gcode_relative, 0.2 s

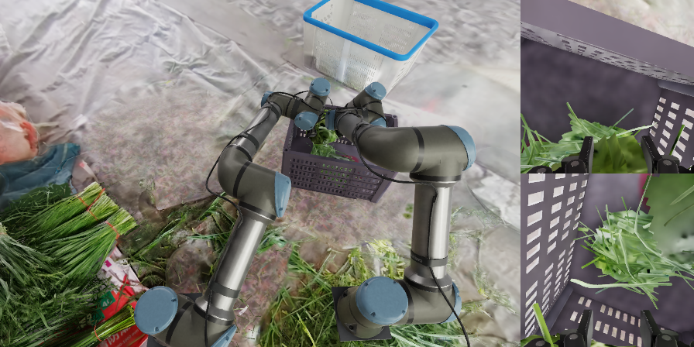R 778 -339 210, 18 33 -92, -98 -2 -20, 45. L 768 -226 223, 20 1 -98, 98 3 20, 44. Camera -144 24 1237, 56 -1 -83, -4 -100 -1

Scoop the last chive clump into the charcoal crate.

T1 G91 G1 X-0.5 Y-2.0 Z-7.8 A0.4 B0.1 C0.3 S44.0
T2 G91 G1 X-0.6 Y-2.4 Z-8.1 A0.0 B0.0 C0.0 S43.8
